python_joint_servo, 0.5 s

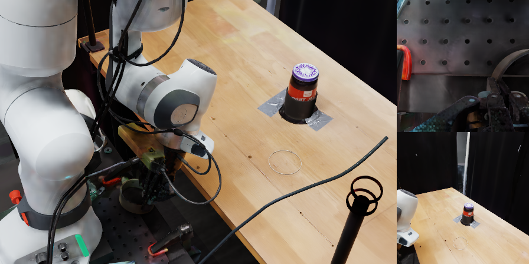R joints 4 10 3 -168 -10 149 14, 173 14 11, -49 -13 -86, -6 99 -12, 4. Camera -93 -676 973, 35 61 -71, 87 -49 1
arm.servo_j([0.063, 0.168, 0.048, -2.929, -0.172, 2.595, 0.241])
arm.gripper.move(0.004)

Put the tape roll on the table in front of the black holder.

arm.servo_j([0.073, -0.043, 0.066, -2.818, -0.080, 2.311, 0.221])
arm.gripper.move(0.000)
